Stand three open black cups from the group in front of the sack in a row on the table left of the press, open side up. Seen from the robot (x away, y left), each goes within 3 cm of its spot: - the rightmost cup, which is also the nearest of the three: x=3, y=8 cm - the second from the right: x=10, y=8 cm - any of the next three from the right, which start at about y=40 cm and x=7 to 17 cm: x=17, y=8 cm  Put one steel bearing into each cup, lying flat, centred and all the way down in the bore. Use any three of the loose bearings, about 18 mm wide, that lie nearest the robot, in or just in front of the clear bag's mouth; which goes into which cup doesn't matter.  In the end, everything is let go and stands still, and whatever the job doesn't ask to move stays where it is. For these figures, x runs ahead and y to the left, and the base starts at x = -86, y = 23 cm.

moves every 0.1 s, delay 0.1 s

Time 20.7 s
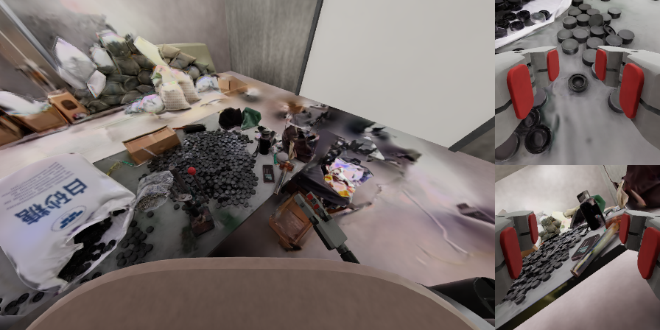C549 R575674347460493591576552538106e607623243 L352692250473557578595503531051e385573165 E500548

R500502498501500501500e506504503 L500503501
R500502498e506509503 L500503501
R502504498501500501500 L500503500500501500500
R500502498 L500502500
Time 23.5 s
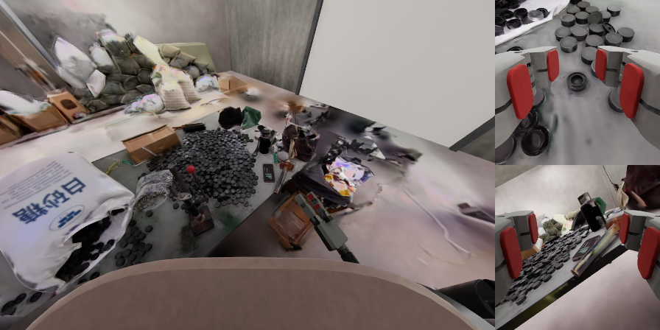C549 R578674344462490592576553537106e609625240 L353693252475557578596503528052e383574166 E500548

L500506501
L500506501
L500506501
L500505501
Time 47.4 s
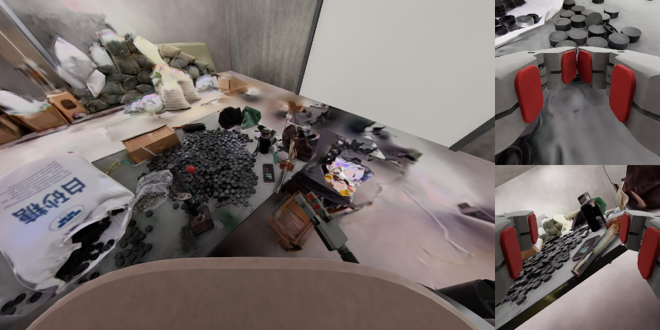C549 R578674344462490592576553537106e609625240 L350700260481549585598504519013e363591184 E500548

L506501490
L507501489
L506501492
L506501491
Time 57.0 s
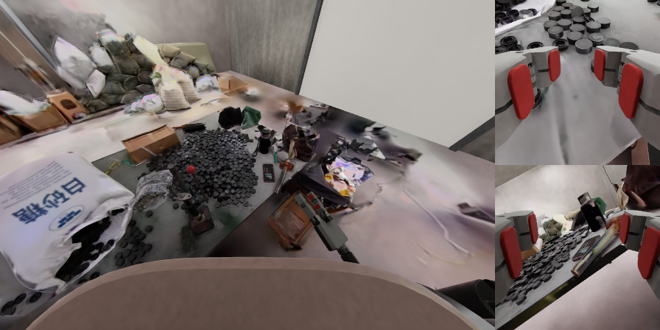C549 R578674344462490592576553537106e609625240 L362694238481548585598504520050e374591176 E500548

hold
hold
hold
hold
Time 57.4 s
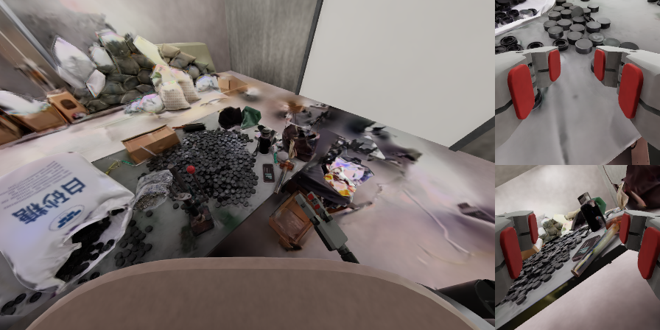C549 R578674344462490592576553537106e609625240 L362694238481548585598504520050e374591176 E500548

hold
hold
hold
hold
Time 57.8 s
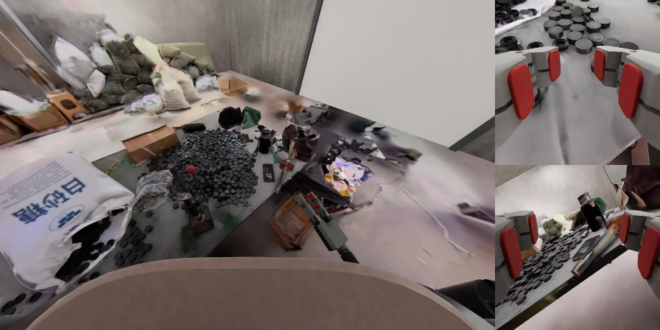C549 R578674344462490592576553537106e609625240 L362694238481548585598504520050e374591176 E500548

hold
hold
hold
hold
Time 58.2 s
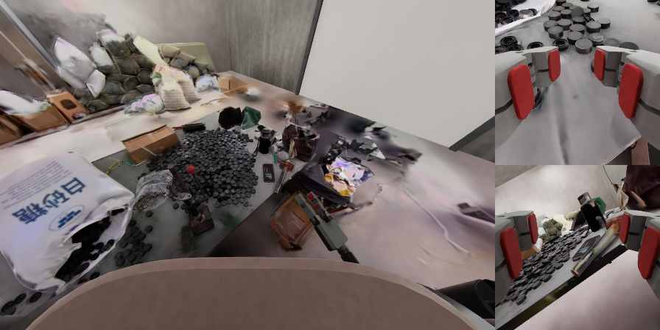C549 R578674344462490592576553537106e609625240 L362694238481548585598504519049e374591176 E500548

hold
hold
hold
hold
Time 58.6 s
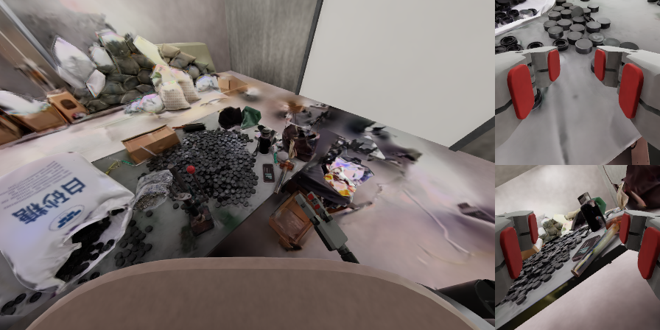C549 R578674344462490592576553537106e609625240 L362694238481548585598504519049e374591176 E500548

hold
hold
hold
hold
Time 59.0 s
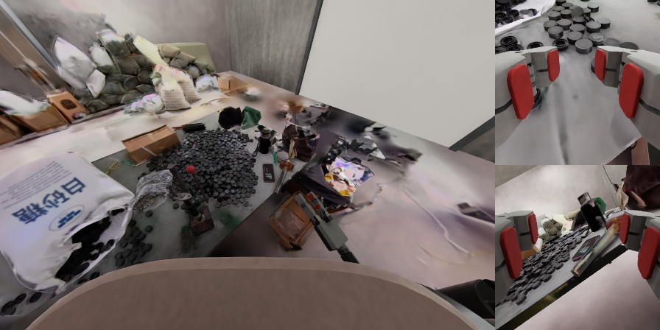C549 R578674344462490592576553537106e609625240 L362694238481548585598504519050e374591176 E500548

hold
L497500505
L494500510499501500500
L493500512
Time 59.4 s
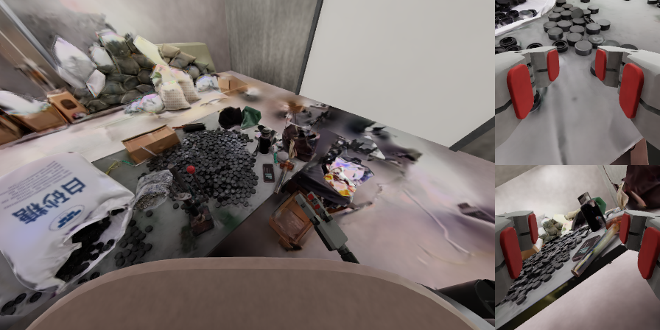C549 R577675345462490592576553537106e608626242 L362696242482548586598503519050e372592178 E500548

L493500511499500500500
L493500511498500500500
L493499511
L493499511499501499500
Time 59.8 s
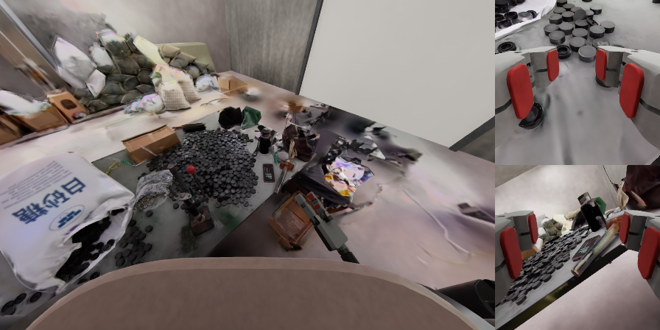C549 R577675345462490592576553537106e608626242 L359696247482550585598503519051e367588179 E500548

L492500512
L492500512499500500500
L494500511
L494499510498500500500
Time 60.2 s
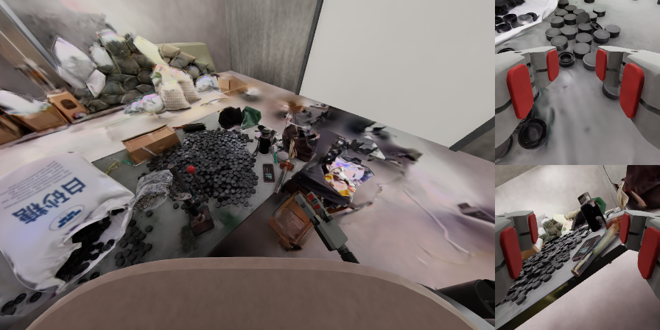C549 R577675345462490592576553537106e608626242 L356695252483552584598503518052e362585181 E500548

L493499511
L493499512499501500500
L493500512
L493500511499500499500
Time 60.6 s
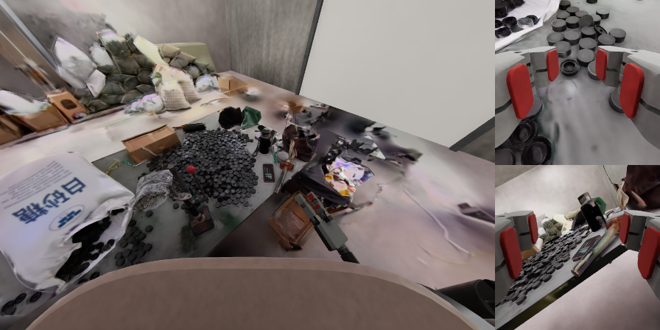C549 R577675345462490592576553537106e608626242 L353695256483554583598503518052e358582183 E500548

L493500510
L496500505
L497500505499501500500
L496500507
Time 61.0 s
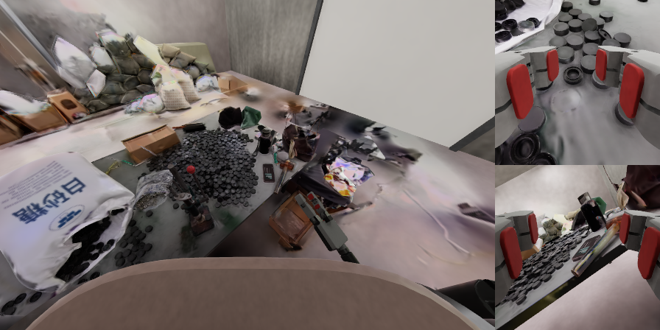C549 R577675345462490592576553537106e608626242 L351695260484555582598503517052e355581185 E500548

L496500507
L497500506
L497500506499500500500
L496500505
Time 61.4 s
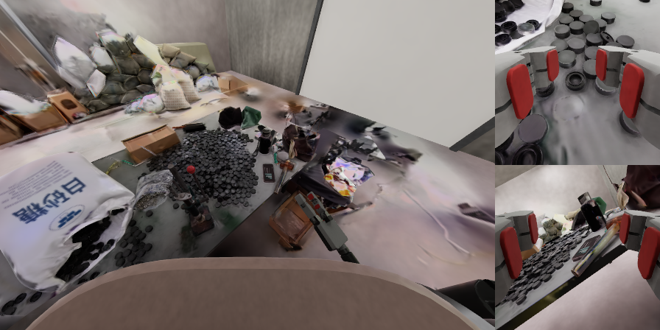C549 R577675345462490592576553537106e608626242 L349695263484555582599503517053e353579186 E500548

L497500505
L498500504
L498500504499500500500
L498500503
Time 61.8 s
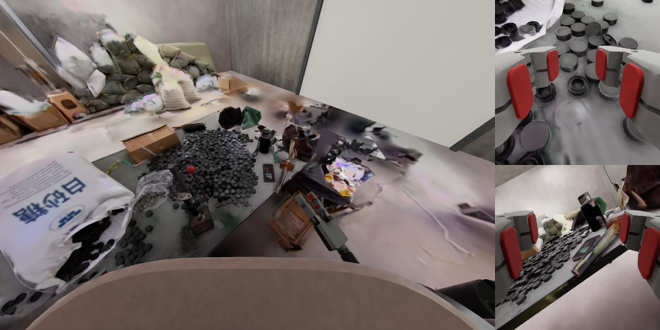C549 R577675345462490592576553537106e608626242 L348695264484556581598503517052e352578187 E500548

L498500503
L499502502
L499503501
L499503500
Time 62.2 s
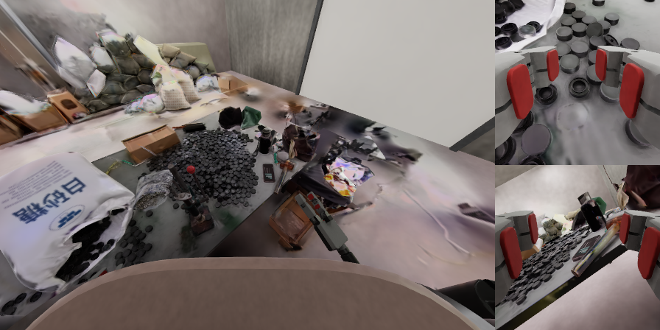C549 R577675345462490592576553537106e608626242 L347695265484557581599503517052e351578188 E500548

L500502501
L500503501
L499502500
L500502500
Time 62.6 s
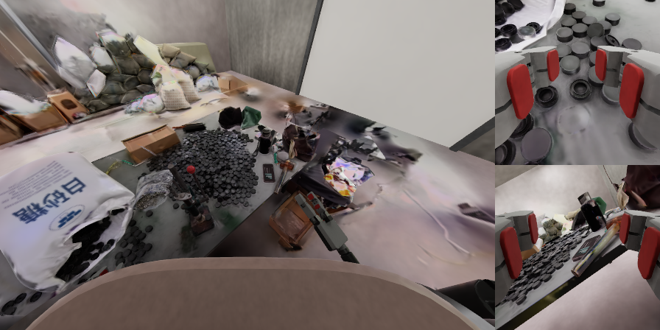C549 R577675345462490592576553537106e608626242 L347696266484556581599504517052e351579188 E500548

L500503499
L500503499
L500502499
L500502499
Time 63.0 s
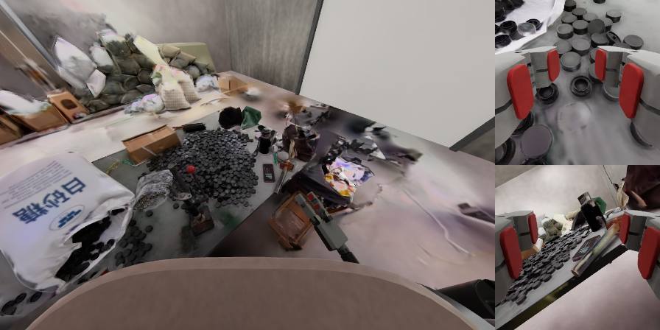C549 R577675345462490592576553537106e608626242 L347697266484557581599504517051e352579188 E500548

L501503499
L501502500
hold
hold
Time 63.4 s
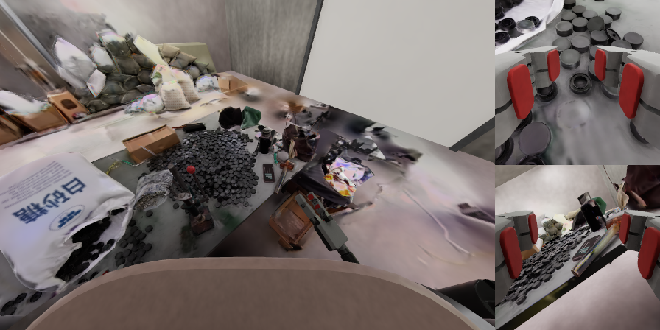C549 R577675345462490592576553537106e608626242 L347698265485557581599503517052e352580188 E500548

hold
hold
hold
hold
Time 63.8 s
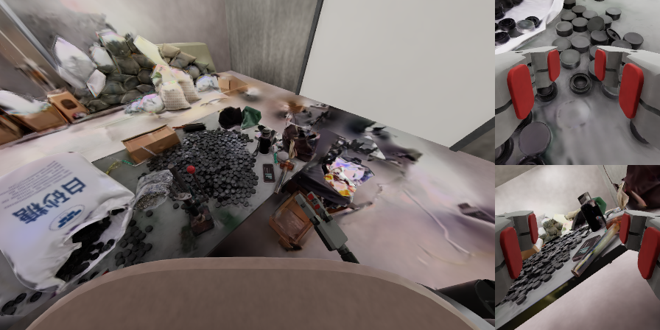C549 R577675345462490592576553537106e608626242 L347698265485557581599503516051e352580188 E500548

hold
hold
hold
hold
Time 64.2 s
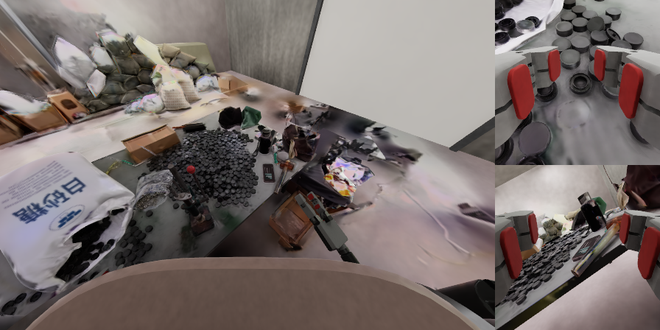C549 R577675345462490592576553537106e608626242 L347698265484557581599503517051e352580188 E500548

hold
L499501499499501500462
L497501499500501500463
L497501499
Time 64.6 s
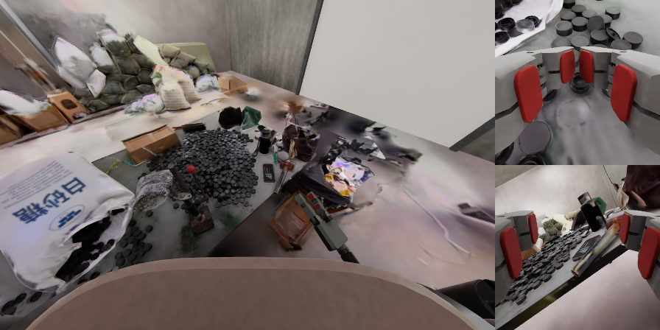C549 R577675345462490592576553537106e608626242 L347698265485557581599503516014e352580188 E500548

L498501499
L498501498
L497502499
L498505499
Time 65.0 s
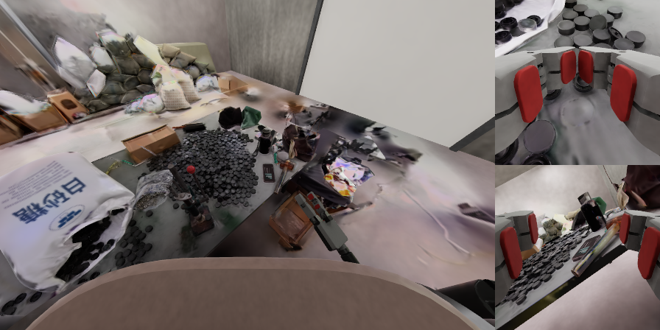C549 R577675345462490592576553537106e608626242 L346698264485557581599503516013e352581189 E500548

L500508499
L500508500
L500506500
L500505500
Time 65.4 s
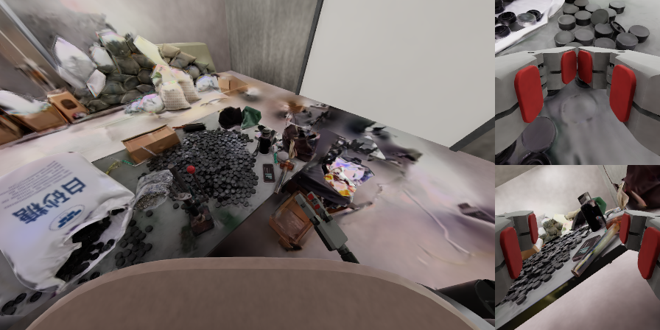C549 R577675345462490592576553537106e608626242 L345701264485557581599503516013e353583189 E500548

L500504500
L500503497
L501502495
L503501492
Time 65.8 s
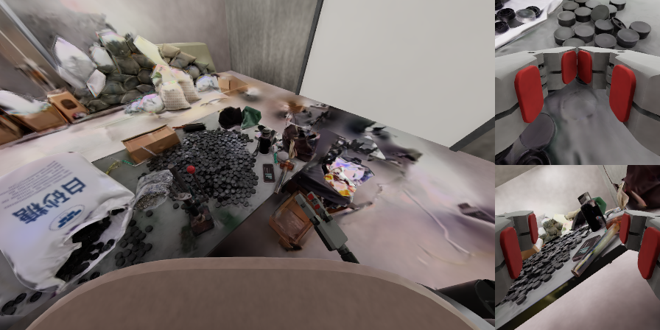C549 R577675345462490592576553537106e608626242 L345702263485557581599503516013e354585189 E500548

L505501489
L505501488
L505501487
L504501490
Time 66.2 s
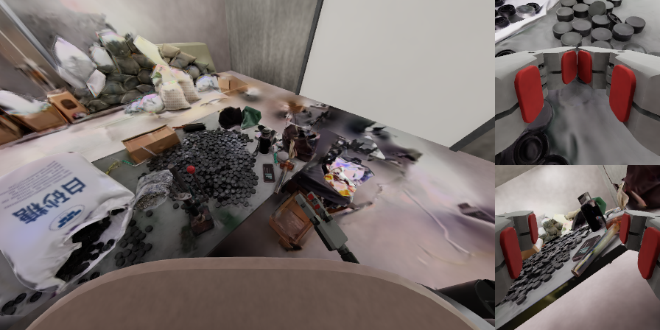C549 R577675345462490592576553537106e608626242 L347702259485557581599503516013e356585187 E500548

L504501491
L505501488
L503501490
L504501490
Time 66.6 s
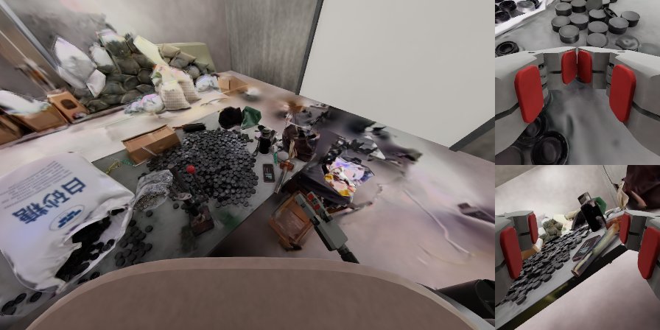C549 R577675345462490592576553537106e608626242 L349702254485557581599503516013e358586185 E500548

L505501488
L504501490
L503501491
L504501488
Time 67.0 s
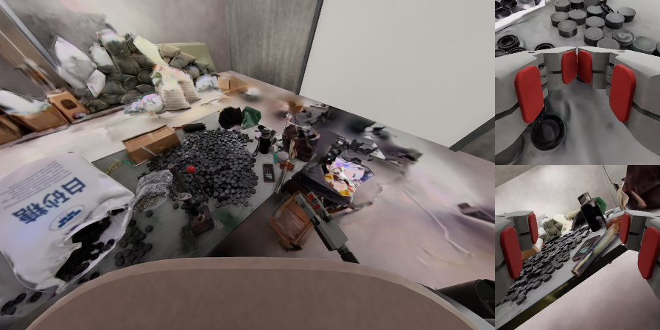C549 R577675345462490592576553537106e608626242 L351702250485557581599503516013e360587184 E500548

L504501489
L504501491
L504501490
L502501492
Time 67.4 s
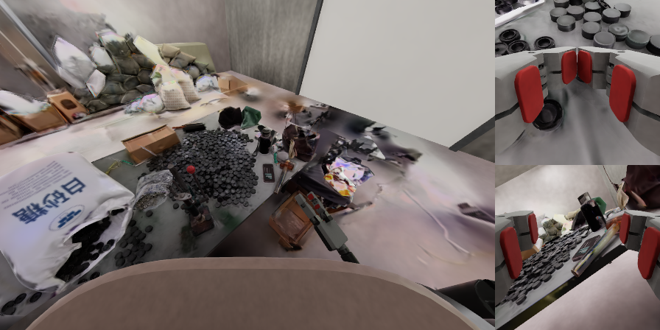C549 R577675345462490592576553537106e608626242 L352702246485556581599504516013e362587183 E500548

L500500496
L501500497
L501501497
L501501497
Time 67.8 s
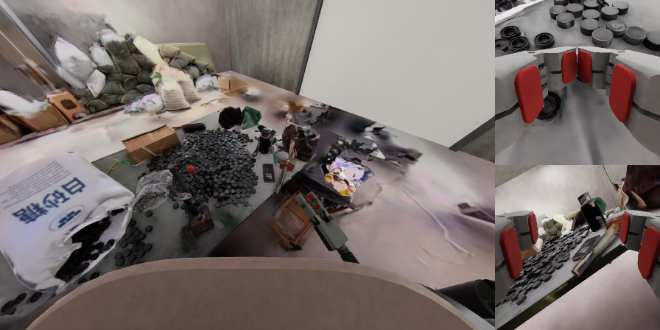C549 R577675345462490592576553537106e608626242 L353702244485556581599504516013e363588182 E500548

L500498497
L500495498
L500491498
L499488499
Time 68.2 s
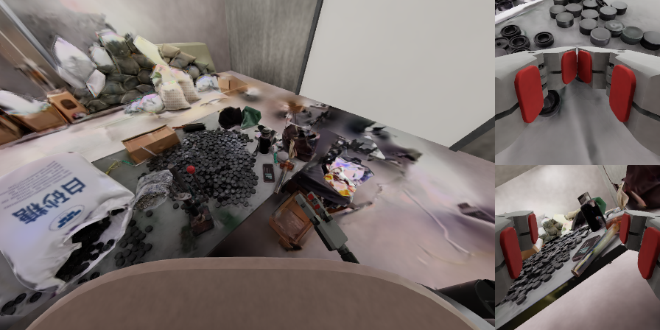C549 R577675345462490592576553537106e608626242 L354701243485557581599503516013e363587181 E500548

L499489499
L501493498499500500539
L503496498499500500539
L503498498500500500513
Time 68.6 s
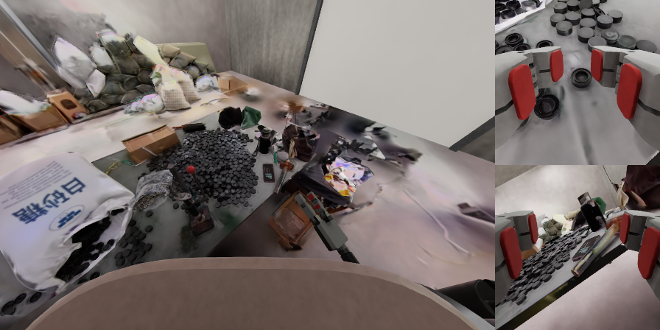C549 R577675345462490592576553537106e608626242 L355697243485557581599503516046e361582180 E500548

L502500499
L502500499
L502499499
hold
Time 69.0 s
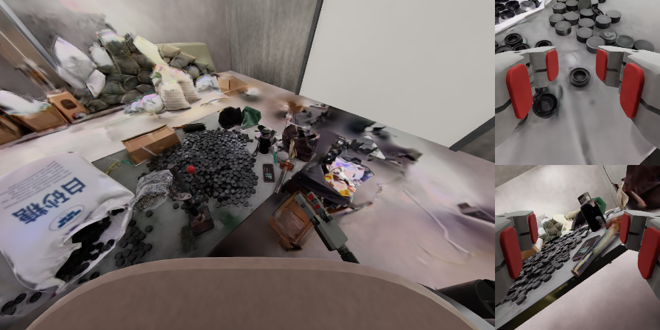C549 R577675345462490592576553537106e608626242 L356696242485557581599503516051e361582180 E500548

L501500499
L502500499
L502500499
L502499499
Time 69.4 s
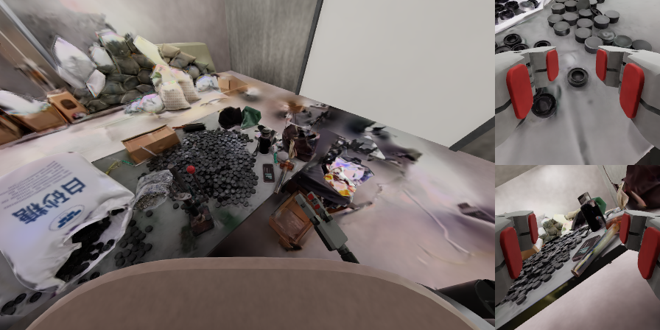C549 R577675345462490592576553537106e608626242 L356696242485557581599503516052e362582180 E500548

hold
hold
hold
hold
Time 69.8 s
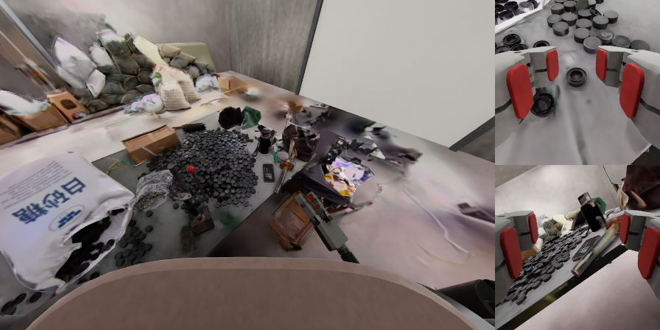C549 R577675345462490592576553537106e608626242 L357696242485557581599503516052e362581180 E500548

hold
hold
hold
hold
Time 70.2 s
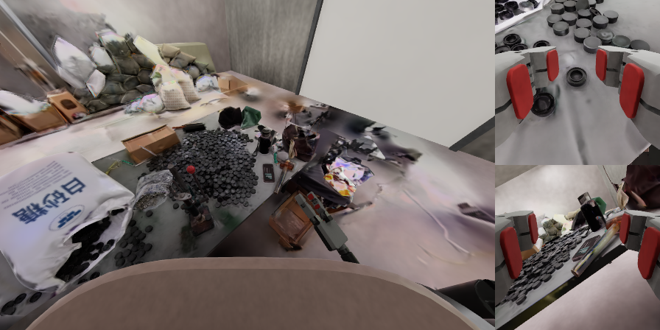C549 R577675345462490592576553537106e608626242 L357696242485557581599503516053e362581179 E500548

hold
hold
hold
hold
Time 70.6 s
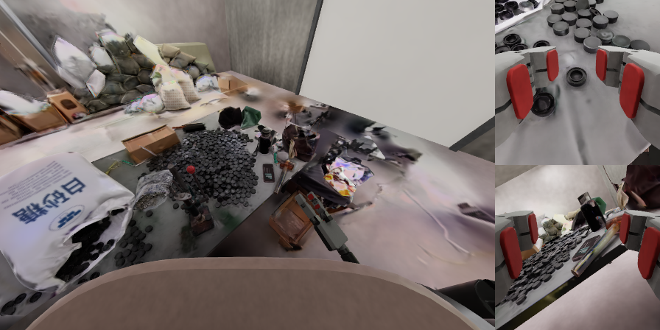C549 R577675345462490592576553537106e608626242 L357696242485557581599503516053e362581179 E500548

hold
hold
hold
hold
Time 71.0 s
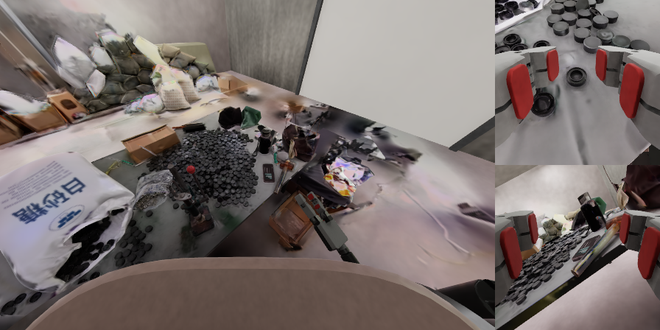C549 R577675345462490592576553537106e608626242 L357696242485557581599503516053e362581179 E500548

hold
hold
hold
hold
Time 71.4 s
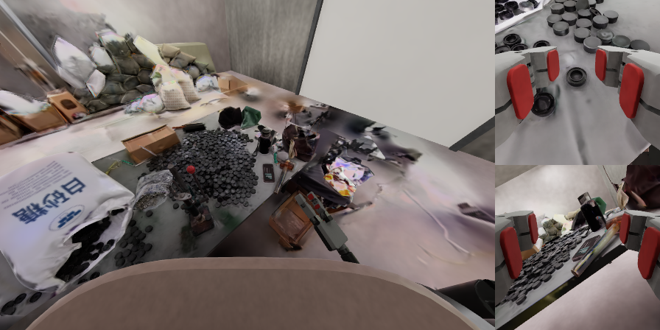C549 R577675345462490592576553537106e608626242 L357696242485557581599503516052e362581179 E500548

hold
hold
hold
hold
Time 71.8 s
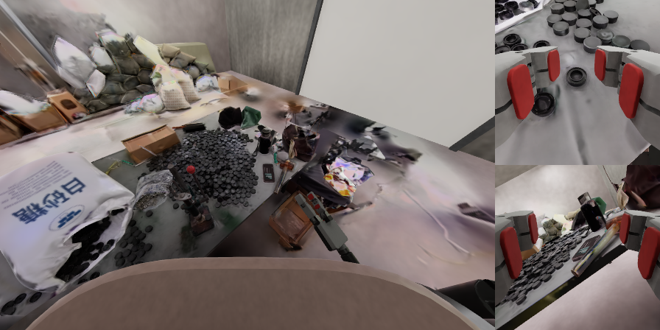C549 R577675345462490592576553537106e608626242 L357696242485557581599503516051e362581179 E500548

hold
hold
hold
hold
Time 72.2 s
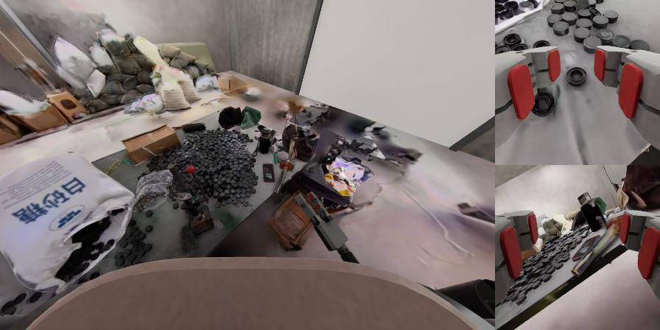C549 R577675345462490592576553537106e608626242 L357696242485557581599503516051e362581179 E500548

hold
hold
hold
hold
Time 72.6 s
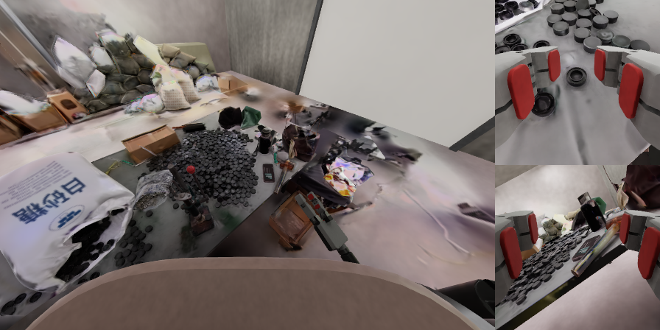C549 R577675345462490592576553537106e608626242 L357696242485557581599503516051e362581179 E500548

hold
hold
hold
hold
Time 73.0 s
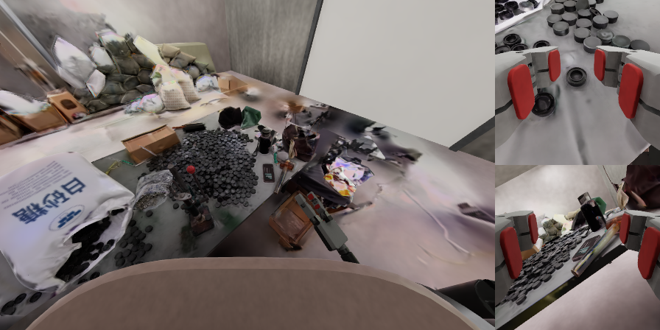C549 R577675345462490592576553537106e608626242 L357696242485557581599503516049e362581179 E500548

hold
hold
hold
hold
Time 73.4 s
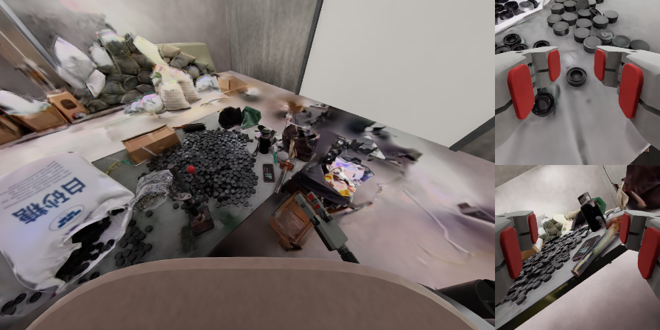C549 R577675345462490592576553537106e608626242 L357696242485557581599503516049e362581179 E500548

hold
hold
hold
hold
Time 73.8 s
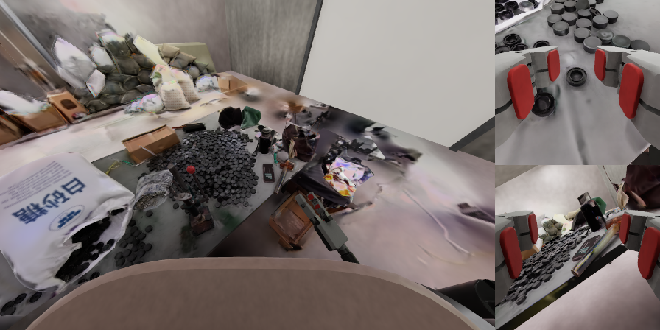C549 R577675345462490592576553537106e608626242 L357696242485557581599503516050e362581179 E500548

hold
hold
hold
hold
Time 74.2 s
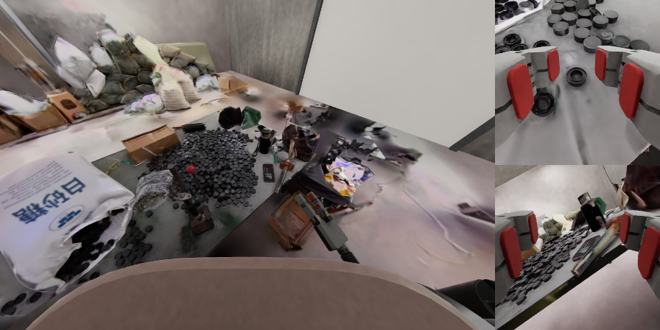C549 R577675345462490592576553537106e608626242 L357696242485557581599503516050e362581179 E500548

hold
hold
hold
L499507503e500506502
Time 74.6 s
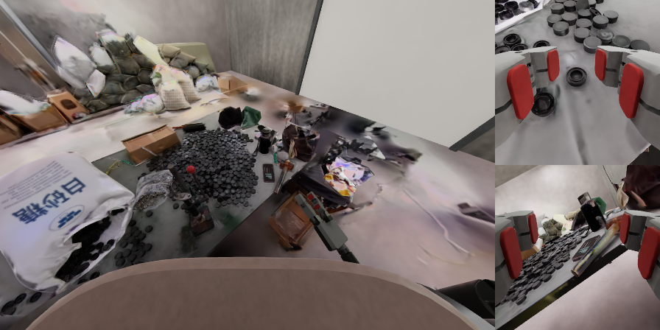C549 R577675345462490592576553537106e608626242 L357696242485557581599503516050e362582180 E500548

L498520510e501517507
L497522513e502519508
L499511508e501510504
L500502502
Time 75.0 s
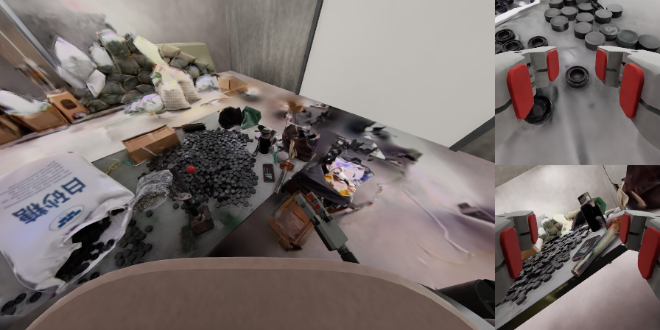C549 R577675345462490592576553537106e608626242 L356701246485556581599504516051e362586182 E500548

hold
hold
hold
hold
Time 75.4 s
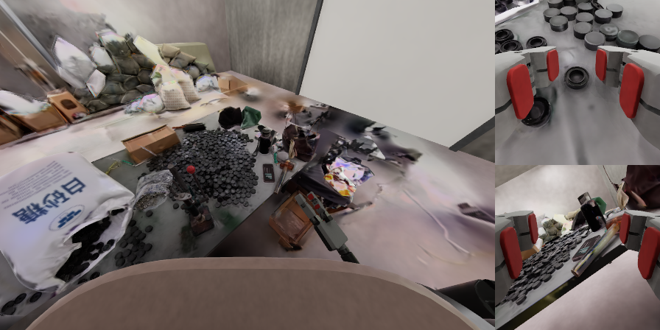C549 R577675345462490592576553537106e608626242 L356701246485556581599503516051e362587182 E500548

hold
hold
hold
hold
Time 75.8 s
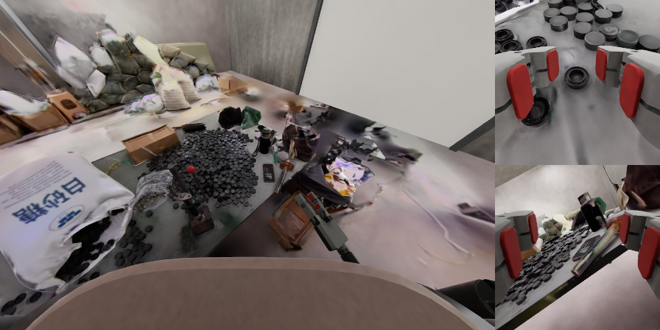C549 R577675345462490592576553537106e608626242 L356701246485556581599503516051e362587182 E500548

hold
hold
hold
hold
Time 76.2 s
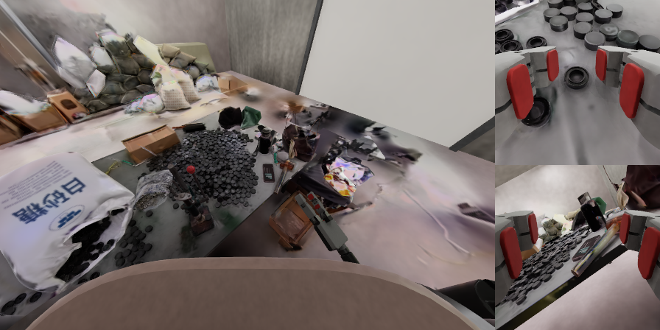C549 R577675345462490592576553537106e608626242 L356701246485556581599503516051e362587182 E500548

hold
hold
L500502499
L500504498
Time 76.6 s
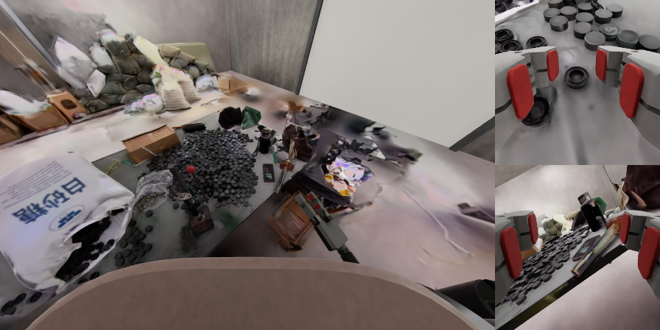C549 R577675345462490592576553537106e608626242 L356702246485557581599503516052e362587182 E500548

L500504498500500500481
L500504498500500500484
L500502499500500500507
hold
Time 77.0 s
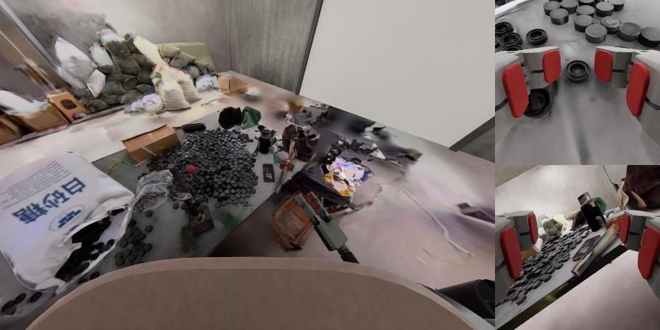C549 R577675345462490592576553537106e608626242 L356703244485557581599504516031e363588182 E500548

hold
L500501500500500500506
hold
hold
